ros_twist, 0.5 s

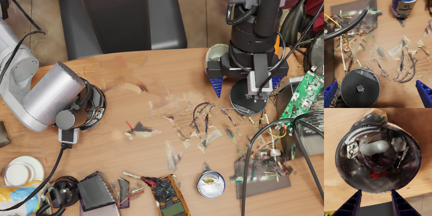R 240 -140 73, -19 7 -98, -33 -94 0, 41. L 334 226 164, 53 -8 -85, -17 -99 -1, 103. Camera 516 4 1047, -21 4 -98, 20 98 0

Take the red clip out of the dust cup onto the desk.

right_twist: {linear: {x: -0.027, y: 0.007, z: -0.077}, angular: {x: 0.01, y: 0.01, z: 0.30}}
right_gripper: {position: 0.039}
left_twist: {linear: {x: 0.000, y: 0.000, z: 0.000}, angular: {x: 0.00, y: 0.00, z: 0.00}}
left_gripper: {position: 0.103}
